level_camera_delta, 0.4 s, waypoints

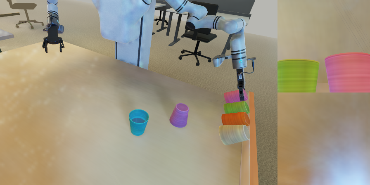R -417 341 819, 20 62 -76, 97 -1 25, 64. L 532 424 630, 31 88 -35, 58 11 80, 59. Camera 513, 4 58 81, 100 -8 0

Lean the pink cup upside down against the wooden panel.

R500500500500500500501 L505507491500501500490
